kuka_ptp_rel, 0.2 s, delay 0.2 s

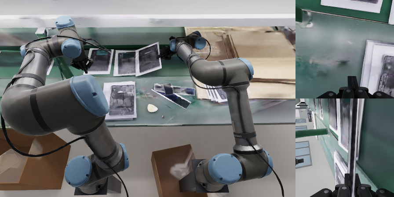R joints -81 -152 -47 -97 157 -22, 765 -70 95, -29 89 -36, 2 -37 -93, 8. L joints -69 -99 -97 -75 91 11, 548 374 207, 0 0 -100, 16 -99 0, 0. Camera -115 15 941, 53 0 -85, -2 -100 -1

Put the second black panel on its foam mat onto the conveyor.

R: PTP_REL {A1 -1.55, A2 -2.24, A3 4.19, A4 -5.50, A5 -0.22, A6 -3.72}
R: GRIP(0.0)
L: GRIP(0.0)
